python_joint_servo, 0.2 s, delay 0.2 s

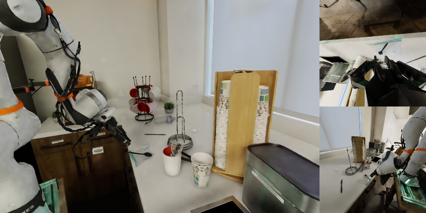R joints -30 1 62 -150 -73 143 121, 427 168 112, 48 -35 -80, 46 88 -10, 35. Camera 144 -561 511, 55 80 -26, 82 -58 -5
arm.servo_j([-0.525, 0.020, 1.075, -2.620, -1.275, 2.499, 2.103])
arm.gripper.move(0.035)

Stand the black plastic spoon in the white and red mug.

arm.servo_j([-0.389, 0.142, 1.019, -2.557, -1.377, 2.365, 2.321])
